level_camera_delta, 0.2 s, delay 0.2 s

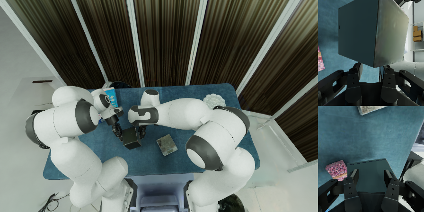R -134 971 432, -26 92 -28, 14 -25 -96, 50. L -254 993 415, 42 62 -66, 10 -75 -65, 36. Camera 1119, -1 84 55, 100 2 0

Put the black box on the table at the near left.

R379509499497500501501 L405490514501501501501
